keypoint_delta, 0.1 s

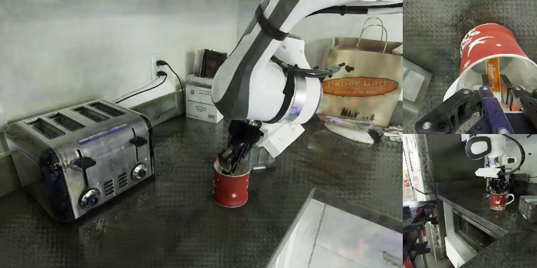R 76 388 571, -21 97 16, -62 -1 -78, 19. Camera 460, 1 45 89, 100 -2 0

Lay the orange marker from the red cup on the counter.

R500500500488499485512500515
